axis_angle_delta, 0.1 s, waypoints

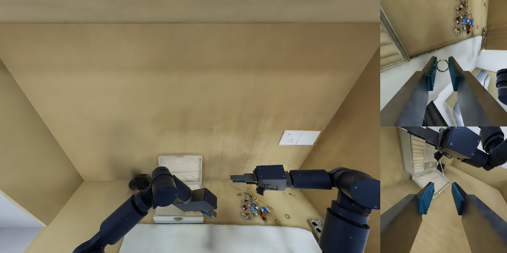R 466 -175 278, 30 87 -39, -30 48 83, 29. L 419 -92 109, -3 -62 -78, -24 -76 61, 19. Base. Camera 145 1 716, 85 0 -52, 0 -100 0

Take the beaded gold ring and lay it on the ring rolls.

right position: 0.0 0.0 0.0; gripper: 2.8
left position: 0.7 1.5 -0.8; rotation: 0.50 -0.73 -0.47 10.3; gripper: 0.8
base: 0.0 0.0 0.0
